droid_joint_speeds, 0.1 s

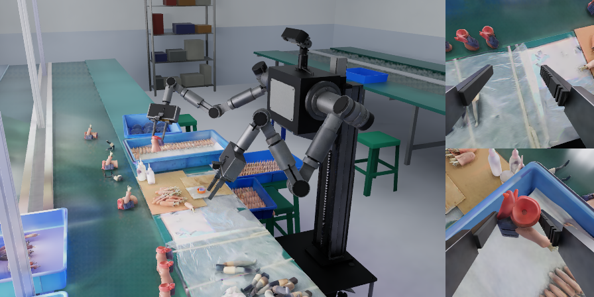R joints 147 -62 -66 -58 31 113 -71, 536 -480 158, 37 43 -83, 76 -65 0, 50. L joints -123 -86 114 -122 -13 117 -18, 516 314 210, 52 -14 -84, -25 -97 1, 60. Camera 943 1614 869, -32 -88 -34, -94 34 0

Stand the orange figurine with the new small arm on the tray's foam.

[-0.11, -0.02, 0.02, 0.01, 0.01, -0.09, -0.04, 0.92, 0.00, 0.00, 0.00, 0.00, 0.00, 0.00, 0.00, 0.35]
